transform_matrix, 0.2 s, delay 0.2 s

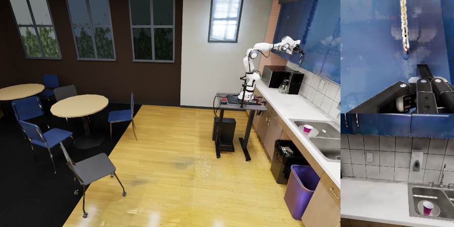R 572 3 749, 83 7 -55, -7 100 2, 0. Camera -818 -2785 1165, -12 88 -45, 99 13 0
matrix: -0.554 -0.067 0.830 0.572 -0.022 0.998 0.066 0.003 -0.832 0.018 -0.555 0.749; gripper: 0.000

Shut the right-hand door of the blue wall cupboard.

matrix: -0.544 -0.004 0.839 0.616 -0.003 1.000 0.003 0.005 -0.839 -0.001 -0.544 0.753
